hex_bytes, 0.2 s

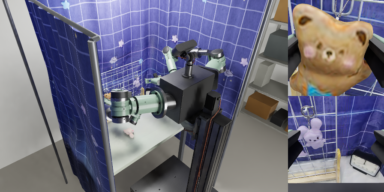R 50 891 1563, -47 33 82, 87 -1 50, 75. L -288 979 1425, -75 4 66, 66 -11 75, 62. Camera 1265, 0 56 83, 100 0 0

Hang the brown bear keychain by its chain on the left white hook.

800800800800800800000800800800800800800000
